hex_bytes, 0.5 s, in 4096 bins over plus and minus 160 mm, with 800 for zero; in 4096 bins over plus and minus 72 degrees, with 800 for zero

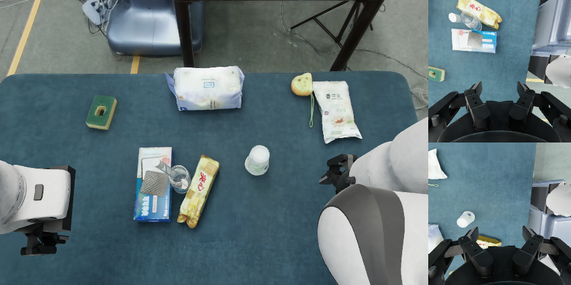R 208 556 106, -11 99 0, -3 0 -100, 85. L -289 557 87, -1 100 2, 9 2 -100, 69. Camera 868, -1 92 39, 100 1 0

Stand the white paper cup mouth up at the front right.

8854346018715A48E3000D756378A97FB8006DF303
